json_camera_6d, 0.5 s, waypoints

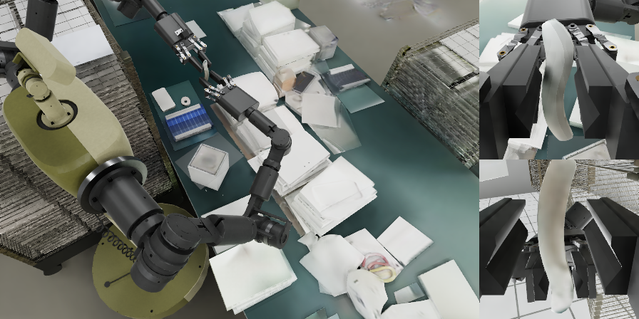R -109 -280 1069, -70 -63 34, -71 56 -42, 34. L -121 -316 1036, 65 76 -7, -73 58 -37, 20. Camera 1235, 0 -52 -85
{"right": {"position": [-0.109, -0.280, 1.069], "rotation": [-0.076, 0.537, 0.840, -0.714, 0.559, -0.422], "gripper": 0.034}, "left": {"position": [-0.121, -0.316, 1.036], "rotation": [0.238, -0.285, -0.928, -0.726, 0.583, -0.366], "gripper": 0.020}}

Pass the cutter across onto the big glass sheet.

{"right": {"position": [-0.101, -0.274, 1.064], "rotation": [-0.070, 0.538, 0.840, -0.716, 0.559, -0.418], "gripper": 0.037}, "left": {"position": [-0.121, -0.315, 1.036], "rotation": [0.244, -0.289, -0.926, -0.726, 0.579, -0.372], "gripper": 0.000}}
